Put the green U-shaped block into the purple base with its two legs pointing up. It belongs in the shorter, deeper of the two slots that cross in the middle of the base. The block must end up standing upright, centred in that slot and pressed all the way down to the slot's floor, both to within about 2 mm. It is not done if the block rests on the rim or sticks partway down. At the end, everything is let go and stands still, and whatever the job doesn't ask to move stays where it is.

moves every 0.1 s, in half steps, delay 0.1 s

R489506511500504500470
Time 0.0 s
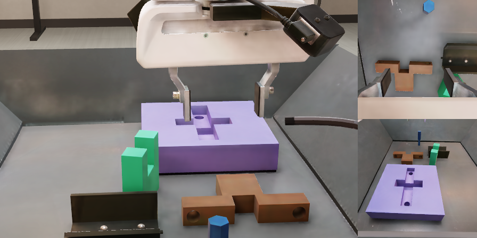C520 R514558407502600499401502489080e608438436

R480514522500506500470
R466522537500508502484
R462524540502510502500
R460524540502512502500
R460524538500510500500
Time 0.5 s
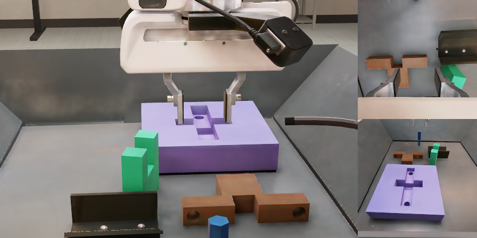C520 R508563414502600499400502497051e602440438

R460524540500510500500
R459524542502510502500
R458522540502512502500
R460524538500512502500
R462522538500510500500
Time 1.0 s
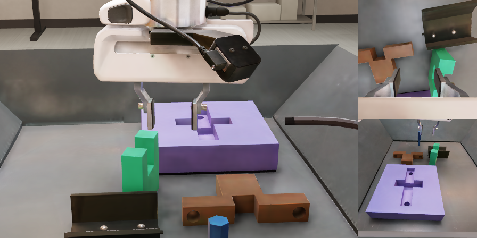C520 R496570426501600499400501509051e592445440

R466520533500508500500
R476514522502506500500
R480510516502504500500
R484508514502504500500
R484508514500504502500
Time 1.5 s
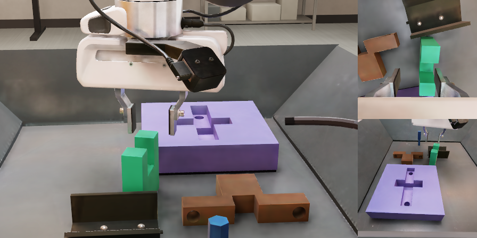C520 R491574432501600500401501515051e586449442

R489506513
R491504507500502500500
R491504505
R489504507500504500500
R491504511
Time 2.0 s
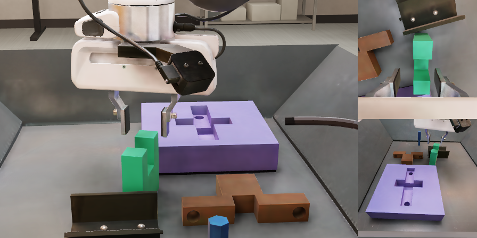C520 R488575435500600500402500517051e584451443

R491504509
R494504503
R496502500
hold
hold
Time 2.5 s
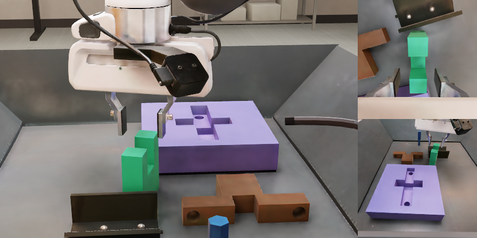C520 R487576436500600500402500518051e582452443

hold
R498514498
R498530496
R498548496
R496548500
R496534502
R498524502
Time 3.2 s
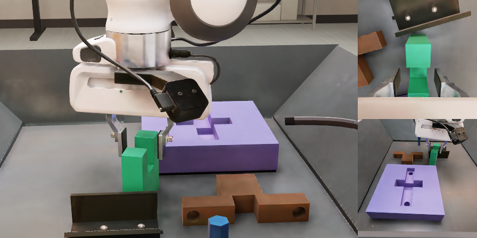C520 R487585436500600499402500518051e578456443

R500520500
R498522500
R498518502
R498510502
R498510502
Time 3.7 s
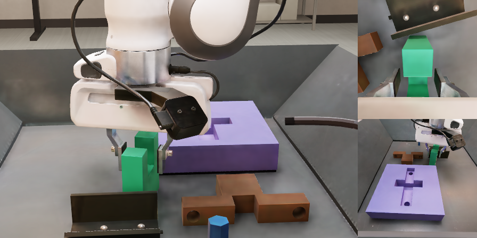C520 R487590436500600499402500518051e576458443

R498514500
R498518500
R498514502
R500504502
hold
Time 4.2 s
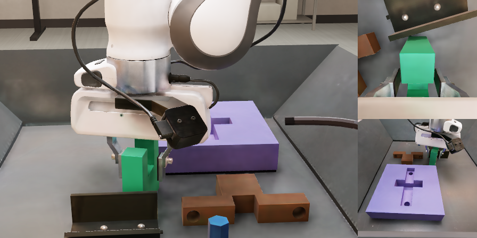C520 R487593436500600499402500518051e574460443

hold
hold
R500500500502502500460
R500500500500502500460
R500500500500500500465
R500500502500500500471
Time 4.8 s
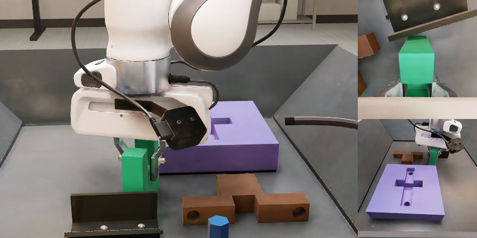C520 R487593436500600500402500519030e574460443

R500500500500500500472
R500500500500500500472
R500480500
R500462500
R502440500500504500490
R504436498500510498490
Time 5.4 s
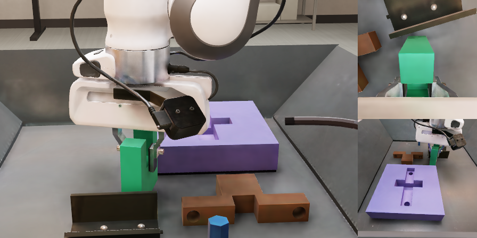C520 R486588436500600500402500519030e577457443

R509442511500522498490
R514448522500532500490
R522466540500536500490
R529480549500536500490
R528494555500536500490
